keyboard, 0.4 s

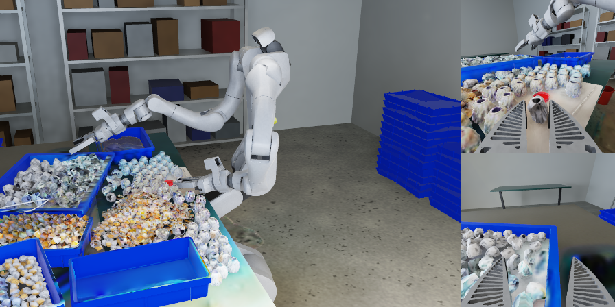R -682 698 1995, -87 46 -17, -17 3 98, 119. L -206 791 1820, -86 24 46, 49 7 87, 44. Base. Camera 816, 0 34 94, 100 0 0

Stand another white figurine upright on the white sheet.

R> x1 L> a19 r51 s2 k3 l3 z2
